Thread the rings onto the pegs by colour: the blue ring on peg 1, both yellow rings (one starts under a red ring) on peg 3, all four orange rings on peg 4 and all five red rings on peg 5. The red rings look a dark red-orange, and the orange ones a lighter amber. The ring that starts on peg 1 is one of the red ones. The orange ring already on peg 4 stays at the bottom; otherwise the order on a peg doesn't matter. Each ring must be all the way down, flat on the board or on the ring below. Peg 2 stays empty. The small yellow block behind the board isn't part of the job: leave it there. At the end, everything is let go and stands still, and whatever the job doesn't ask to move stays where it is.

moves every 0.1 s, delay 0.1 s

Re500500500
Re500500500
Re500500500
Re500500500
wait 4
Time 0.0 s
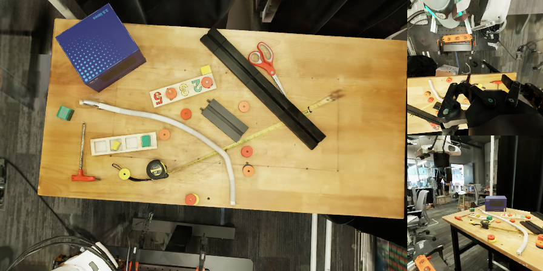C586 R431699192495600494401496512083e463610081

R505501509500505500465
R510502518500510499465
R517505531500513499468
R521506541500514499477
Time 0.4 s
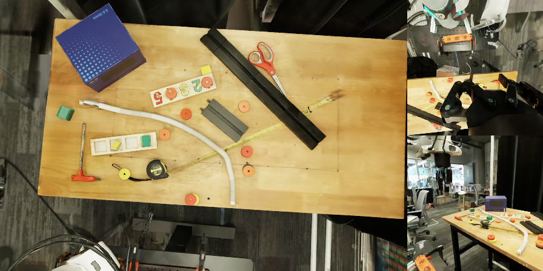C586 R432700194495600495401496516066e462609082

R524507548500513499487
R518505539499510499500
R518506540499509499500
R518507542499510498500
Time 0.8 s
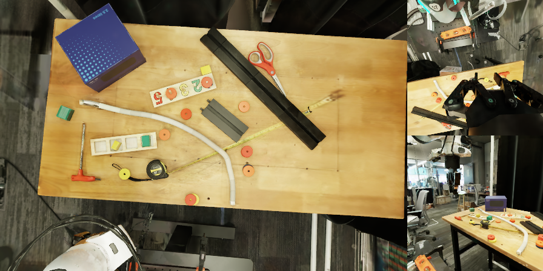C586 R438702204494600496404496527047e459606090

R521508547500511498500
R517506538499509498500
R518508539499509499500
R519508542499510499500
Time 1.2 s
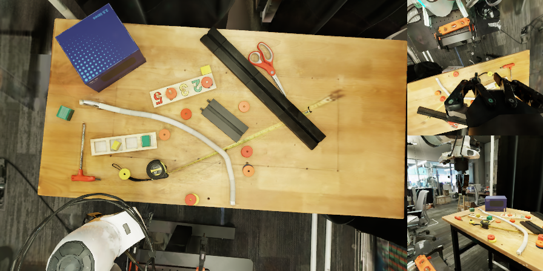C586 R444704214495600496406497535047e458602101

R523509547500511499500
R518508538500509499500
R519509539499509499500
R520510542500510498500
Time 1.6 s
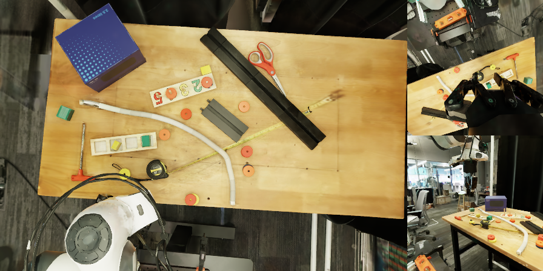C586 R449707223495600497410497543047e458600112

R522511547500511498500
R518509538500509499500
R519510540500509499500
R520511542500510499500
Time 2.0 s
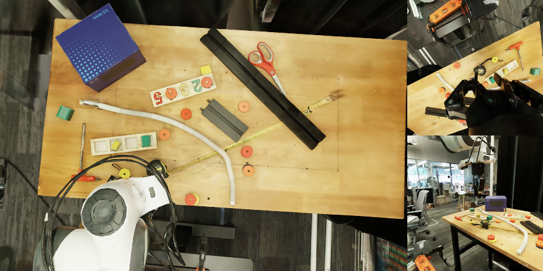C586 R454709233495600497414497551047e460600123

R523512547500511498500
R518510538500509499500
R519511540500509499500
R521512542500510499500
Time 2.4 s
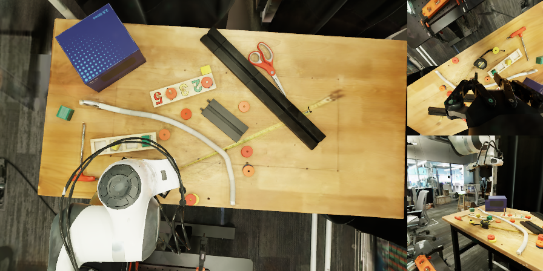C586 R459713243496600497419498558047e463601133

R524512547500511498500
R519510538500509498500
R520512540500509498500
R520513542500510499500
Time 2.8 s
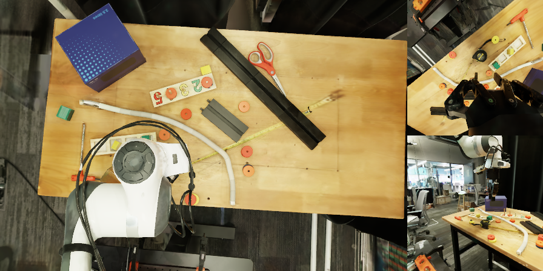C586 R464715251496600497424499564047e466602142

R523513547501511498500
R520511539501509499500
R521512541501509499500
R522513542501510498500
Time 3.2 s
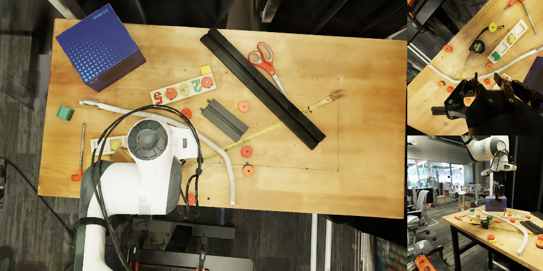C586 R470719262496600498430499571047e469606152

R524513547501512498500
R519511538500509498500
R520512540500509498500
R521513541500510498500
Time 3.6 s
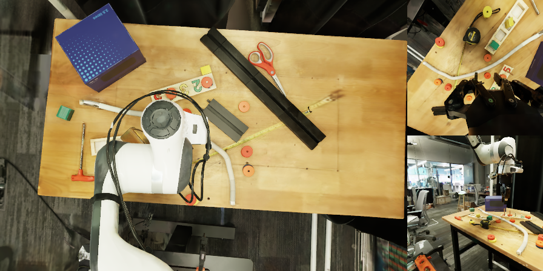C586 R475723272497600499437499577047e472611161

R524513545500511498500
R519510536499509498500
R519511537499509498500
R520512539498510498500
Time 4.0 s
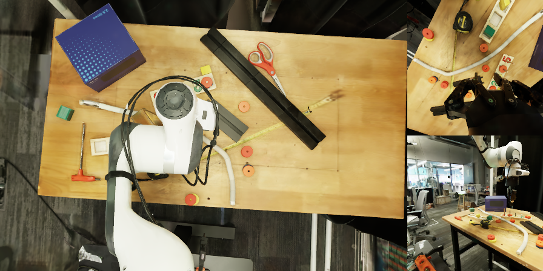C586 R481726281497600501443498582047e474616169

R522512543498511498500
R518510535498509498500
R519511537498509498500
R521512539499510498500
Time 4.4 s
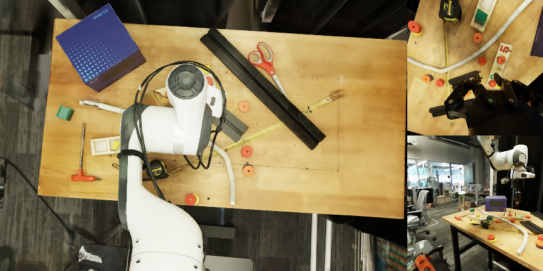C586 R486730291497600501451498587047e477624178

R524512543499511497500
R519510535499509497500
R518510534498509497500
R516508531498509498500
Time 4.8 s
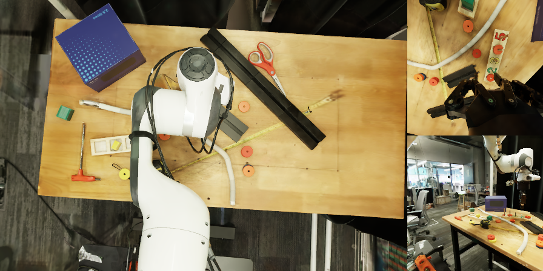C586 R491733300498600501458498591047e478632185

R516506531499508498500
R515505528499508498500
R513505524499507498500
R509503518499505498500
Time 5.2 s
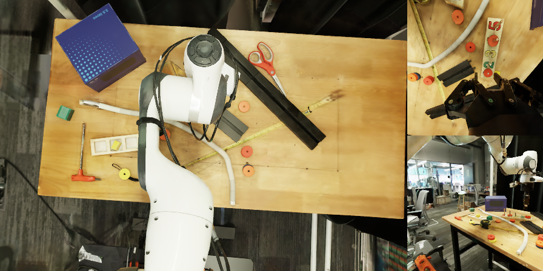C586 R495736308498600501466499594047e479642191

R507502515499503498500
R506500513499502498500
R506499512499502498500
R507500512499502498500
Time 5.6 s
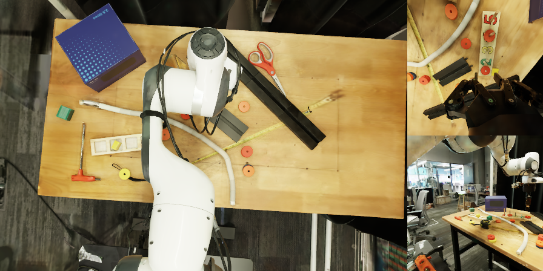C586 R497737311498600501467499595047e480647194

R508500512
R508501511
R506500509
R504499506
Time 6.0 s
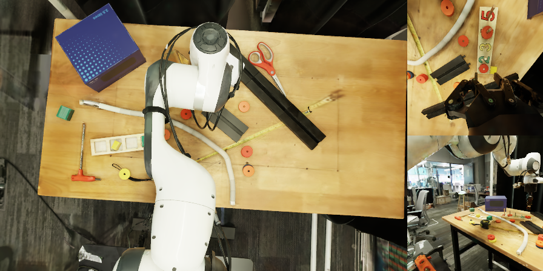C586 R499738314499600501468499595047e480652196

R503498504
R502498502
R503497501
R503497500
